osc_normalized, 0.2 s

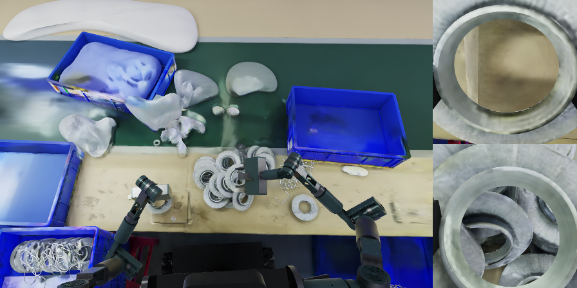R 448 -104 154, 24 52 -82, 97 -5 25, 71. L 387 267 74, 1 0 -100, 5 -100 0, 71. Camera 77 13 1282, 43 -2 -90, -5 -100 0

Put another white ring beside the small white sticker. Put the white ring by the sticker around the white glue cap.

[-0.097, 0.352, -0.019, 0.049, 0.122, -0.033, -0.65, 0.058, 0.201, 0.001, -0.002, -0.001, 0.326, -0.67]
